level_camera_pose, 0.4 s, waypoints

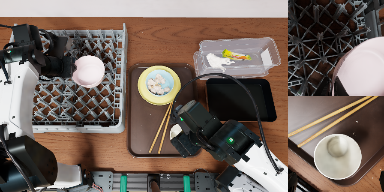R 138 650 95, -19 96 19, 75 1 66, 91. L -253 612 324, 24 88 41, 97 -19 -17, 5. Camera 793, 0 94 33, 100 0 0
R534663274481596519575501566091 L437653331524588541597481483005

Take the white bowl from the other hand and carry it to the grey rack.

R535664273483597518574500567092 L432662333528586542595480476000
